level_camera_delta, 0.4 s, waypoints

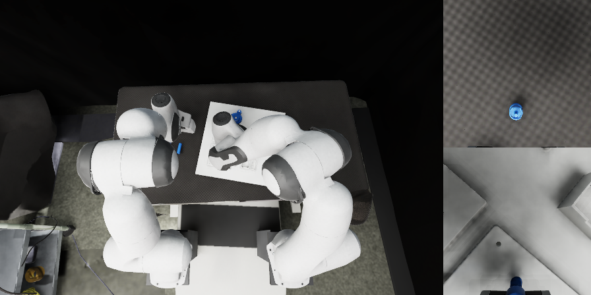R 20 1132 366, 8 99 -14, 51 -16 -85, 11. L -220 1100 462, 0 100 0, 99 0 -17, 29. Camera 1173, 0 95 32, 100 0 0

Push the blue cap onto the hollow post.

R502506496514499508489 L501530505500500500502
